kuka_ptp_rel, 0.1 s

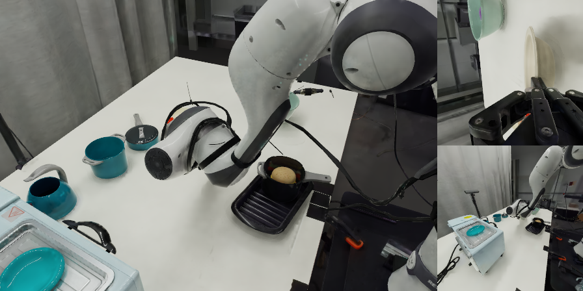R joints 10 32 -12 -114 -72 120 51, 589 -200 92, 6 -88 -47, -3 47 -88, 1. Camera 257 481 682, 33 -71 -62, -91 -42 0

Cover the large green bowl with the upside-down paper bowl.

PTP_REL {A1 -0.04, A2 -0.43, A3 0.02, A4 -0.18, A5 0.06, A6 -0.04, A7 -0.44}
GRIP(1.3)
